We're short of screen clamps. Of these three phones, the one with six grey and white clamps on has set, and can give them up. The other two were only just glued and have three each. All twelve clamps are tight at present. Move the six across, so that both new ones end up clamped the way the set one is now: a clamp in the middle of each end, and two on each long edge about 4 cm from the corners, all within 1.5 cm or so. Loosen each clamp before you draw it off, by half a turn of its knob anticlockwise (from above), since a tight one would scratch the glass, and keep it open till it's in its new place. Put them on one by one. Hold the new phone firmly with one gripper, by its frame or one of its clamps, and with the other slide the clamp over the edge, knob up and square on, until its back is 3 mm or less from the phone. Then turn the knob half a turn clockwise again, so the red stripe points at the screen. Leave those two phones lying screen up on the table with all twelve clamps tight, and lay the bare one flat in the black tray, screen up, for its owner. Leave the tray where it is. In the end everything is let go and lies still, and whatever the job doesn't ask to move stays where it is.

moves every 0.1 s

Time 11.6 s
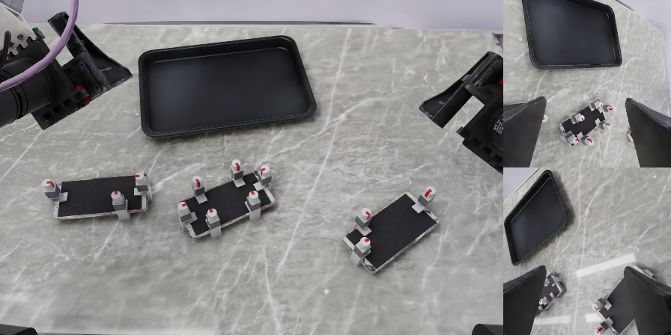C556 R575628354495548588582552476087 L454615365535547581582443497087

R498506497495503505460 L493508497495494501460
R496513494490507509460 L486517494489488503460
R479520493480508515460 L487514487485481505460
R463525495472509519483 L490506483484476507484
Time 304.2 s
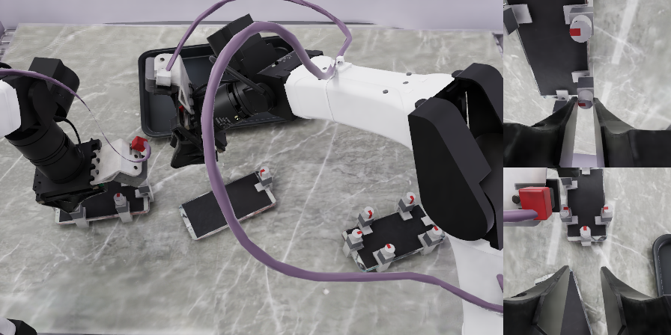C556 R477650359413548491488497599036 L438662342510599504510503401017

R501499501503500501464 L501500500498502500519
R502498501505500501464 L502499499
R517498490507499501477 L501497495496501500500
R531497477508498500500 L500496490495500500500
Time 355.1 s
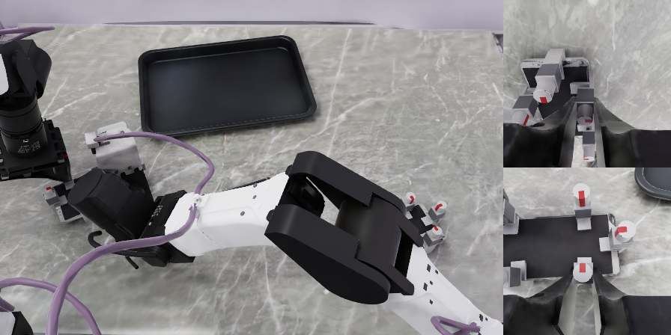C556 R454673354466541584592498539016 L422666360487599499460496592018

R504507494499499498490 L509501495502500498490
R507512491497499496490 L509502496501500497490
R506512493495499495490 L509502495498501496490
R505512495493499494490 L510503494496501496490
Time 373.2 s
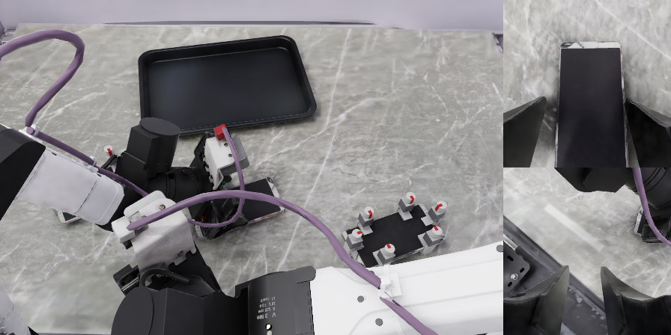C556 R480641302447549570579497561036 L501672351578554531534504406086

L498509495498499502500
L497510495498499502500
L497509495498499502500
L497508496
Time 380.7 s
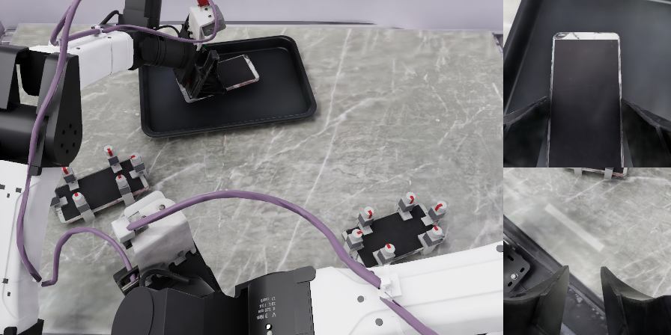C556 R480641302447549570579497561036 L490667421576555535538505408076

L500528498496500501514
L500526498496500501512
L499526497496500501511
L499527495494500501500
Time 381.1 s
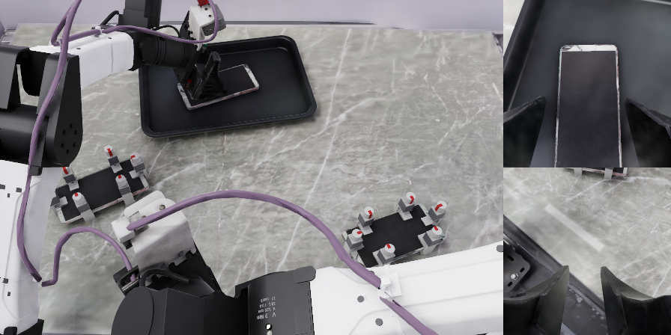C556 R480641302447549570579497561036 L490667421576554535538506408086

L497523492493500501500
L496519490492500501500
L493511488492500502500
L491503486492501502500
L488493485492501501500
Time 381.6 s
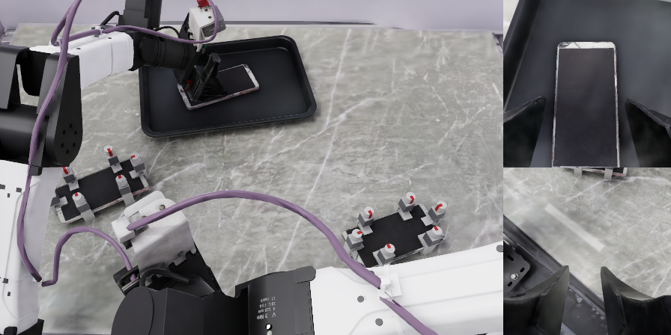C556 R480641302447549570579497561036 L490668420576556534538504408086

L486481486494500501500
L486470488496500500500
L487463490
L490467491499501500500
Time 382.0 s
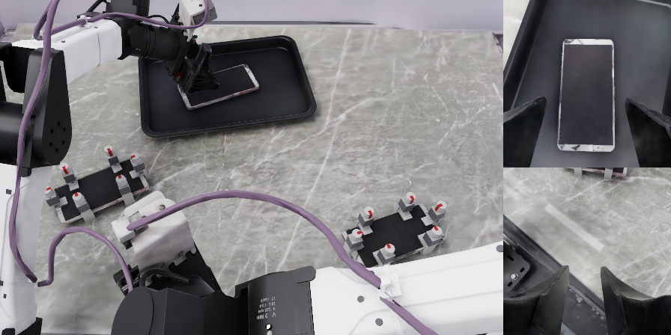C556 R480641302447549570579497561036 L486660419575556535540504408086

L492474491
L494481493
L495484495498502500500
L496486496
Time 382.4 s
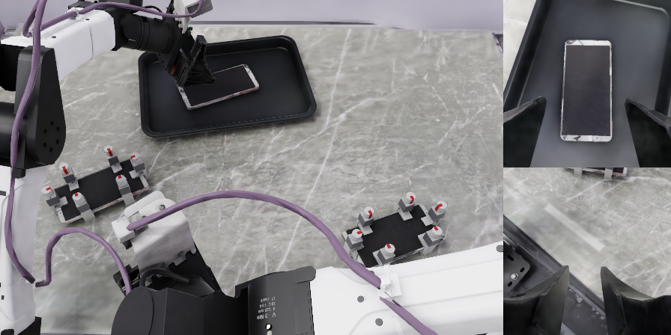C556 R480641302447549570579497561036 L484657419575557534540503408086

L497488496
L498491495
L499492495
L499491496
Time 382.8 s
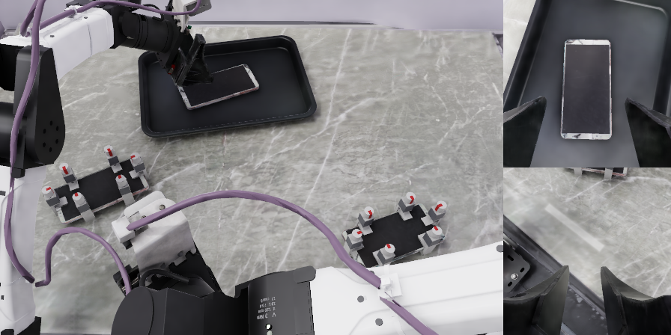C556 R480641302447549570579497561036 L484656418575557533539503408086

L499491497
L499492498
L499495499
hold
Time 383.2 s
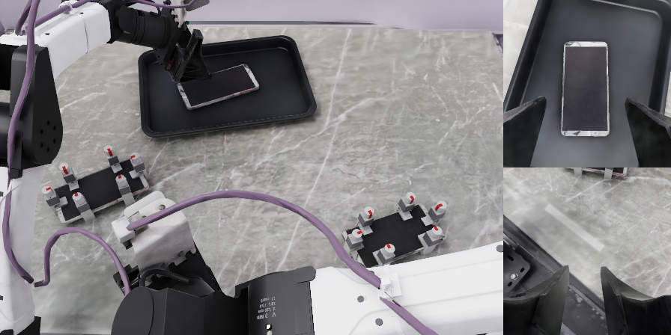C556 R480641302447549570579497561036 L484653418576557533538502408086

L500502500
L500504500
L500503500
L500503500
L500503500
L500503500
L500503500
L500503500
L500503500
L500503500
L500503500
L500503500
L500503500
L500503500
L500503500
L500503500
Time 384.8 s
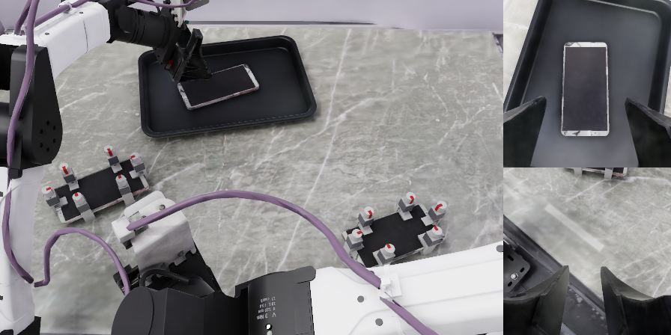C556 R480641302447549570579497561036 L484653418576556533538503408086

L500503500
L500502500
L500502500
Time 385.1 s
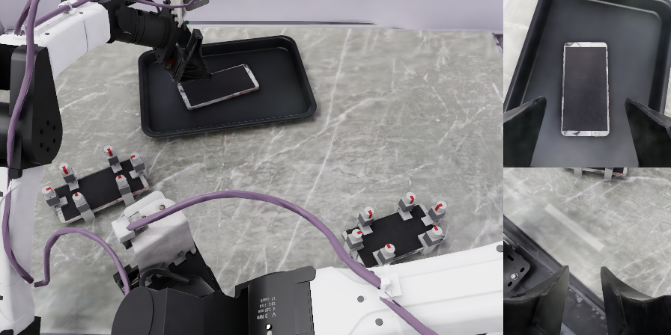C556 R480641302447549570579497561036 L484653418576556533538503408086

done
